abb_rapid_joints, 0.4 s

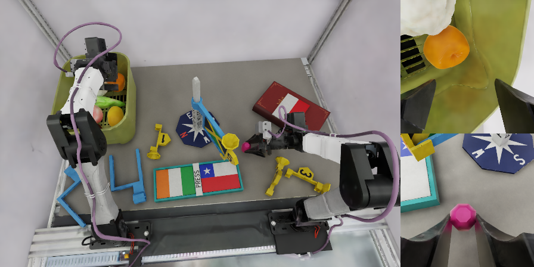R joints -1 91 36 -11 -65 -68, 276 -169 59, 18 91 -38, 98 -17 6, 34. L joints 3 133 123 -39 -17 -82, 611 351 146, 61 32 -73, 78 -10 62, 88. Camera -33 32 816, 45 -3 -89, -7 -100 -1
T_ROB_R: MoveAbsJ [-0.9,90.5,35.7,-10.6,-64.7,-68.0], vmax, fine, tool0;
T_ROB_R: g_MoveTo 33.7;
T_ROB_L: MoveAbsJ [2.6,132.8,123.1,-38.8,-16.7,-82.1], vmax, fine, tool0;
T_ROB_L: g_MoveTo 87.9;

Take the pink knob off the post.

T_ROB_R: MoveAbsJ [-1.1,90.6,34.5,-12.7,-67.4,-68.2], vmax, fine, tool0;
T_ROB_R: g_MoveTo 0.0;
T_ROB_L: MoveAbsJ [2.8,132.9,123.0,-38.7,-16.6,-82.1], vmax, fine, tool0;
T_ROB_L: g_MoveTo 88.6;
